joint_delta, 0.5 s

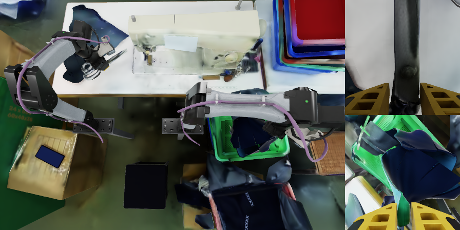R joints -96 91 101 -83 0 33, -35 -551 259, -4 -29 -96, -77 62 -15, 9. L joints -8 92 64 -53 7 42, 305 168 88, 14 -15 -98, -77 -64 -1, 26. Camera -122 -199 873, 20 2 -98, 1 -100 -2

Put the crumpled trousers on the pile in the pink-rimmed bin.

R392523541536492323491 L398421417491519516474
